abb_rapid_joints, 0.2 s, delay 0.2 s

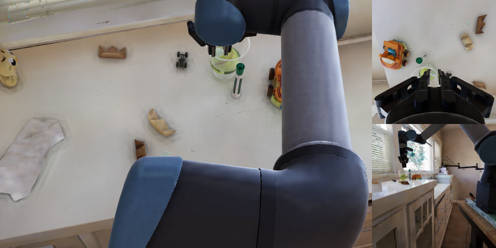R joints -219 -53 71 -108 -90 165, 650 -350 153, 0 0 -100, 40 92 0, 19. Camera 162 25 1004, 39 -24 -89, -52 -86 0
MoveAbsJ [-218.7,-53.4,71.5,-108.0,-90.1,164.8], vmax, fine, tool0;
g_MoveTo 18.8;

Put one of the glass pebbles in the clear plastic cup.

MoveAbsJ [-219.7,-50.2,67.8,-107.5,-90.1,163.8], vmax, fine, tool0;
g_MoveTo 0.0;
